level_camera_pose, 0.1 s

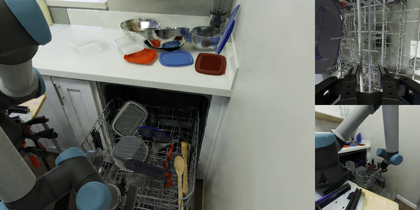R -136 746 357, 9 89 45, -19 46 -87, 30. Camera 521, 0 65 76, 100 1 0
R466687339509589545481546413030

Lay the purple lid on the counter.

R466681339509589544482545413030
